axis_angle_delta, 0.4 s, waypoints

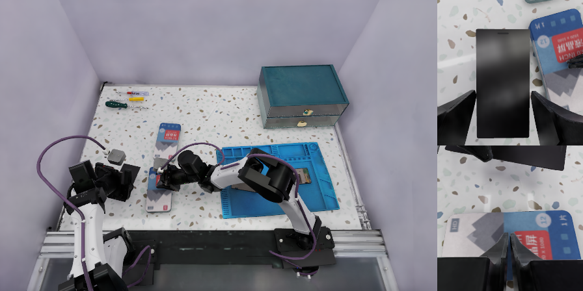R 229 205 50, 4 94 -34, 100 -5 0, 4. L 223 324 99, 68 -21 -70, -30 -95 0, 67. Camera -158 30 957, 51 -6 -86, -8 -100 2

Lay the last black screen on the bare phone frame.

right position: -0.6 -3.5 3.5; rotation: 0.38 -0.24 0.90 2.3; gripper: 5.9
left position: 0.2 -0.1 0.1; rotation: -0.05 0.57 0.82 0.4; gripper: 5.5
